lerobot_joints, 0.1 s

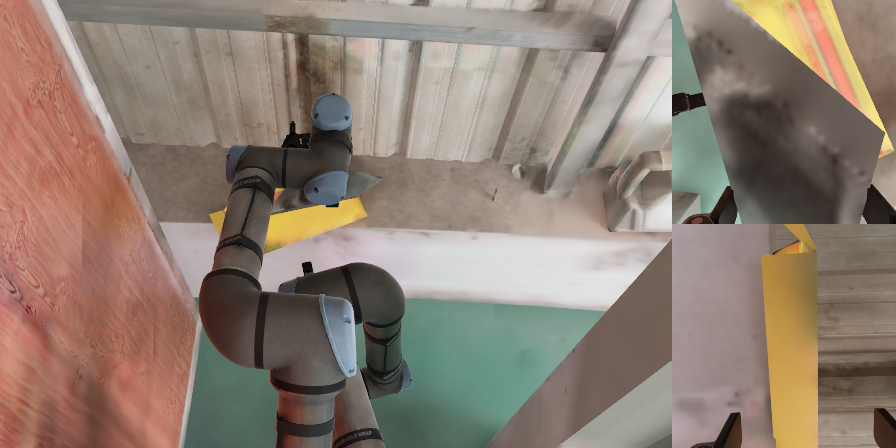R joints 88 13 91 -284 -95 -90, 592 -120 643, 99 -11 0, 0 0 100, 88. L joints -112 -146 -59 -65 90 -95, 696 -213 816, 0 0 -100, 95 -31 0, 84. Camera -95 33 2564, 37 -12 -92, -31 -95 0
{"right_j1.pos": 88.2, "right_j2.pos": 12.6, "right_j3.pos": 91.1, "right_j4.pos": -283.8, "right_j5.pos": -94.6, "right_j6.pos": -90.3, "right_grip.pos": 100, "left_j1.pos": -112.5, "left_j2.pos": -146.0, "left_j3.pos": -59.5, "left_j4.pos": -64.5, "left_j5.pos": 90.1, "left_j6.pos": -94.6, "left_grip.pos": 96}

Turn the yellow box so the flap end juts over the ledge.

{"right_j1.pos": 96.4, "right_j2.pos": 12.0, "right_j3.pos": 87.6, "right_j4.pos": -279.7, "right_j5.pos": -107.6, "right_j6.pos": -90.3, "right_grip.pos": 100, "left_j1.pos": -116.0, "left_j2.pos": -139.5, "left_j3.pos": -58.4, "left_j4.pos": -72.6, "left_j5.pos": 90.0, "left_j6.pos": -74.1, "left_grip.pos": 50}
